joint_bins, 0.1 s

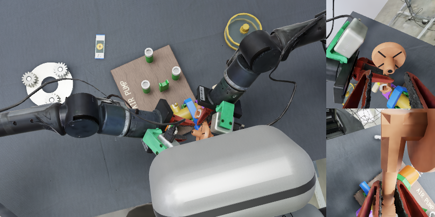R joints 31 142 -50 12 -58 -70, 258 -51 191, -38 52 -77, 47 82 32, 11. L joints -32 137 -42 -11 35 69, 241 5 264, -29 -81 -51, -57 57 -59, 34. Camera 166 75 1037, 17 -5 -98, -26 -96 0

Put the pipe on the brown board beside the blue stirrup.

128 128 128 128 128 128 0 129 129 128 130 128 126 96
